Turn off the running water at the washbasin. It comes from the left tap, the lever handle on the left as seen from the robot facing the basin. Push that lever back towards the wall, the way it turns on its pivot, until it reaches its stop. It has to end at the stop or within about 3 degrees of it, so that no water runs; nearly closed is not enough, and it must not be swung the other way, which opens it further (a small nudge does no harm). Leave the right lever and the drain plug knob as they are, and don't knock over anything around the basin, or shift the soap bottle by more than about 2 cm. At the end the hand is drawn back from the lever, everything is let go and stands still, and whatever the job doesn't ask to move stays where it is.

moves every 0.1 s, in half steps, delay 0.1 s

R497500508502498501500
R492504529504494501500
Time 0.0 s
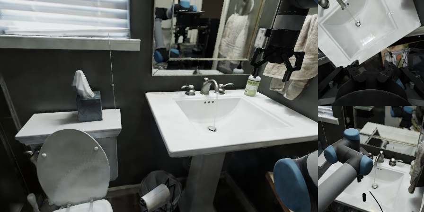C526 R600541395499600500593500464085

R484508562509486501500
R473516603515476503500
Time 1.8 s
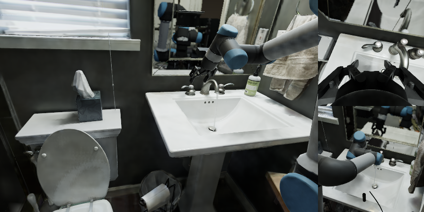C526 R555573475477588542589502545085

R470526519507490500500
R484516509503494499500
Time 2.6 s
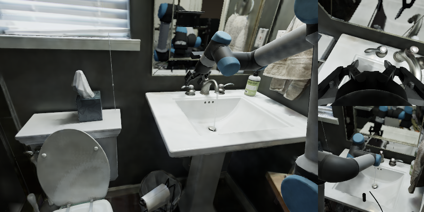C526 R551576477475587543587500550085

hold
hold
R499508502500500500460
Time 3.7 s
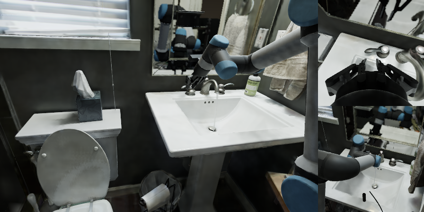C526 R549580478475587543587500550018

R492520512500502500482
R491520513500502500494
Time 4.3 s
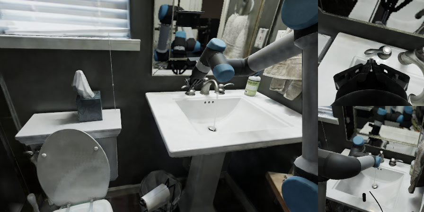C526 R548584480475587543587500549001

R489514517
R486512520
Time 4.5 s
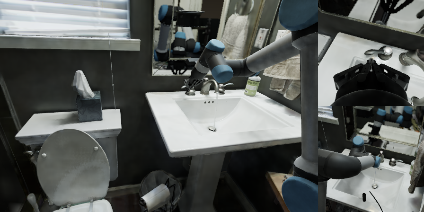C526 R547585481476587543587500549001

R488510518
R485506519500506500499
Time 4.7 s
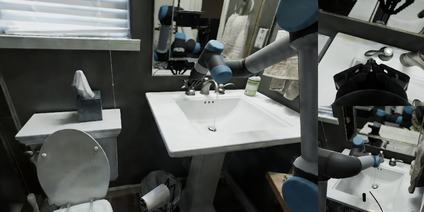C526 R546586482476587543587500549001

R484504520500508500499
R487500515500508500499
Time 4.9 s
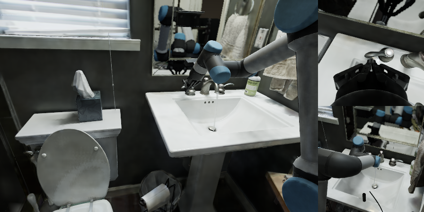C526 R545586483476587543588500548001

R486500517500514500499
R487500515500516500499
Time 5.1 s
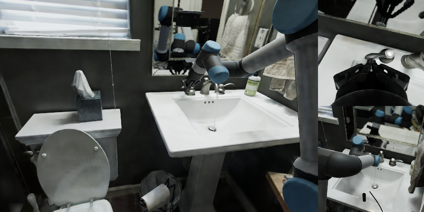C526 R544586484476587544588500547001

R487500515500518500499
R487500515500518500499
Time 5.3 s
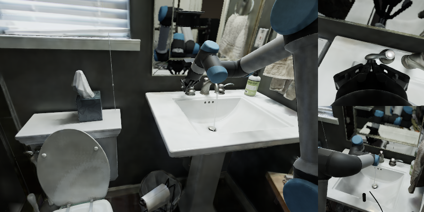C526 R543586485478587545590501543001

R487500515500514500499
R488498514500512500499
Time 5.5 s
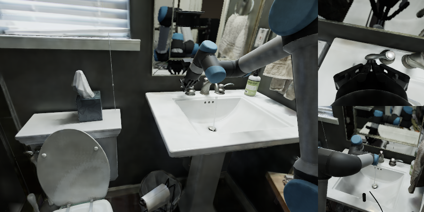C526 R543586486480587545592501540001

R488498514500510500499
R493498510500506500499
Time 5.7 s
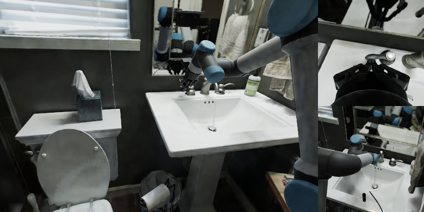C526 R542586486481587546593501538001

R493498510
R493500510
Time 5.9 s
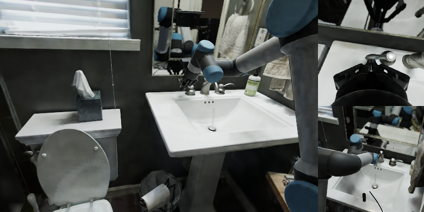C526 R541586487481587546593501537001

R494500508
R494500508
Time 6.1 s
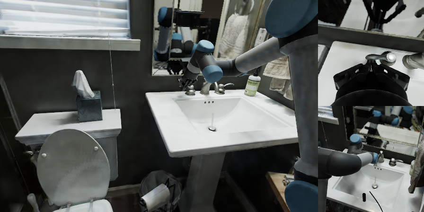C526 R541586488481587546593501537001

R495500507
R497498508
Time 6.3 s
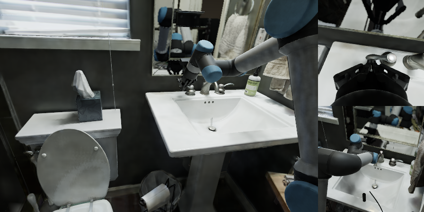C526 R541586488481587546593501537001

R497498508
R497498508
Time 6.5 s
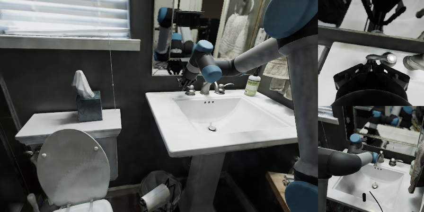C526 R540586488481587546593501537001

R497498508
R498498506
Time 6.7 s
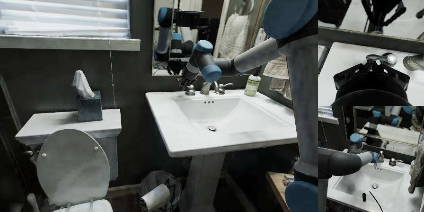C526 R540587489481587546593501537001

R497498508
R497498508
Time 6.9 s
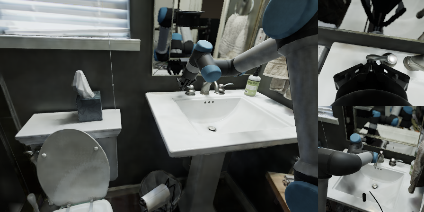C526 R540587489481587546593501537001

R500500500
hold
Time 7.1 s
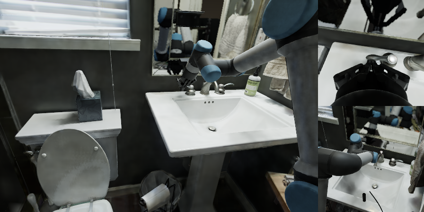C526 R540587489481587545593501537001

hold
hold
hold
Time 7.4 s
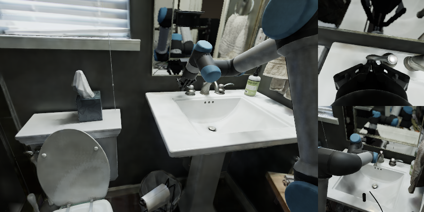C526 R540587489481587546593501537001

R503496488
R506494477
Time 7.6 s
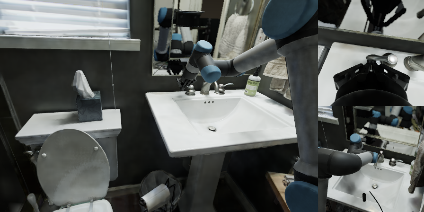C526 R540587489481587546593501537001

R508492467
R509490465
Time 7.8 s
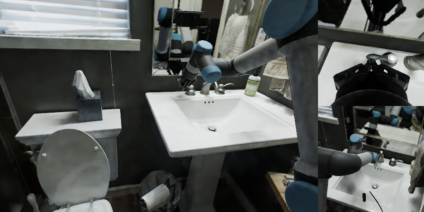C526 R540587487481587546593501537001

R514468444498500499540
R519446423498500499540
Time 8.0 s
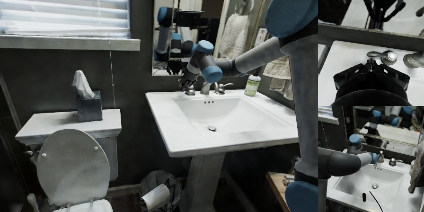C526 R541586485481587546593501536001

R523412406498500499540
R524388393500500500540
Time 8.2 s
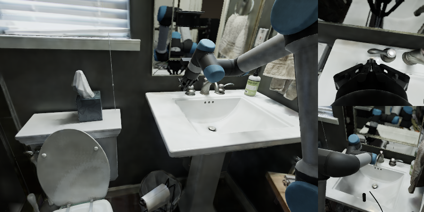C526 R542583480481587546593501537015

R524368393500500500540
R525358396500500500540
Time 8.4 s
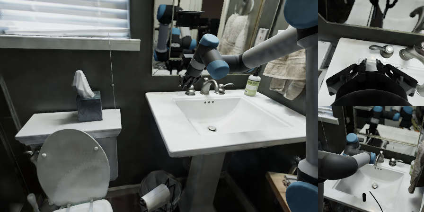C526 R543576474481587546593501537041

R519390423500500500540
R514424447500500500540
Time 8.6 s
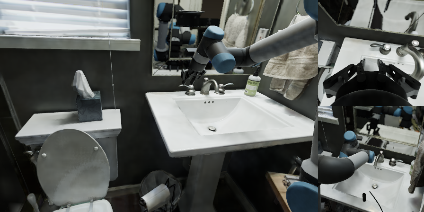C526 R545567468481587546593501537054

R509456470500500500531
R504478483498500499517
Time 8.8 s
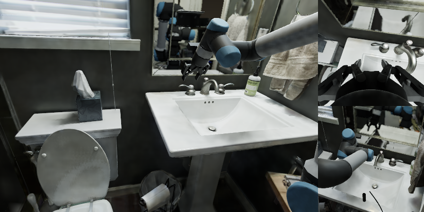C526 R545563466481587546593501537080

R503490492498500499505
R502494494
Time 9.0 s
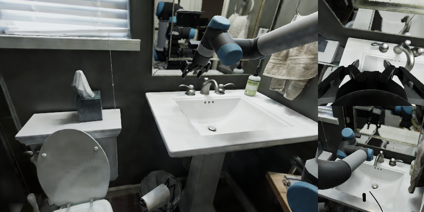C526 R546562465481587546593501537084

R501496498
hold
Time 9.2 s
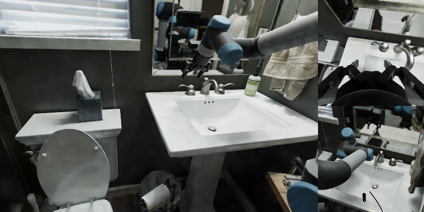C526 R546562464482587545593501537085

hold
hold
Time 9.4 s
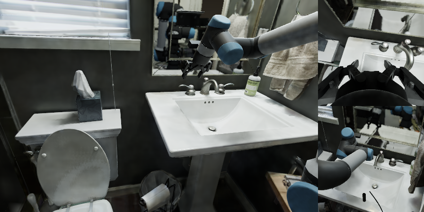C526 R546562464482587545593501537085

hold
hold
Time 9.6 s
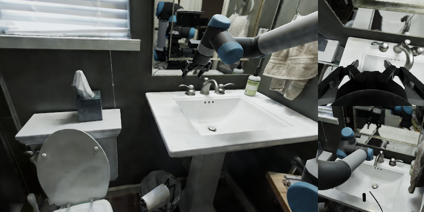C526 R546562464482587545593501537085

hold
hold
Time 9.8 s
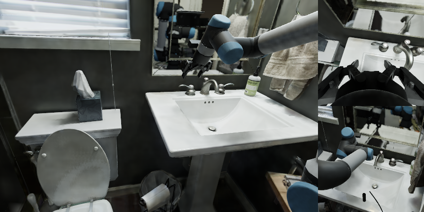C526 R546561464482587545593501537085

hold
hold
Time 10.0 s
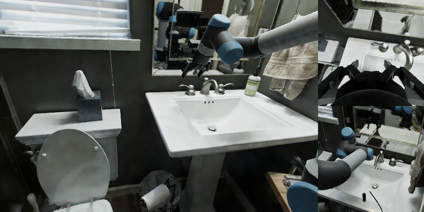C526 R546561464482587545593501537085

hold
hold
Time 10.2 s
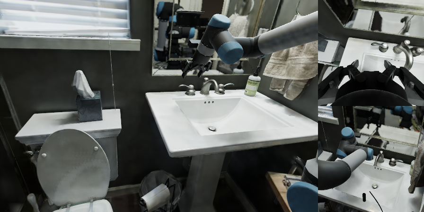C526 R546561465482587546593501537085

hold
hold
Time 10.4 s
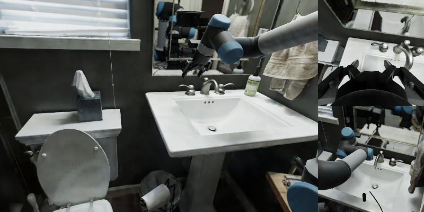C526 R546561465482587546593501537085

hold
hold
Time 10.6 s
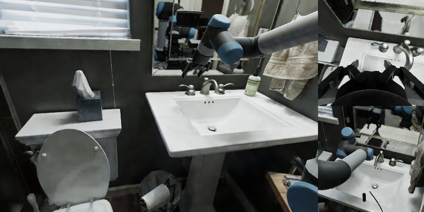C526 R546562465482587545593501537085

hold
hold
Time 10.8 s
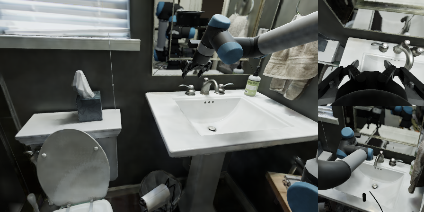C526 R546562465482587545593501537085

done
